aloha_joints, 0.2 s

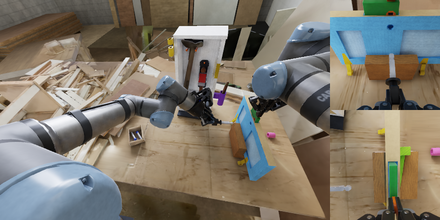R joints -71 -88 -99 -83 91 18, 491 -273 269, 0 1 -100, 2 -100 -1, 6. L joints -100 -101 -111 -46 46 73, 487 -106 200, 2 -71 -70, -100 -3 0, 13. Camera 73 6 734, 65 19 -74, 17 -98 -10
[-1.747, -1.769, -1.937, -0.803, 0.802, 1.282, 0.14, -1.234, -1.532, -1.734, -1.445, 1.582, 0.313, 0.07]

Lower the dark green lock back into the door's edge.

[-1.747, -1.769, -1.937, -0.803, 0.802, 1.282, 0.00, -1.236, -1.537, -1.755, -1.421, 1.582, 0.313, 0.00]
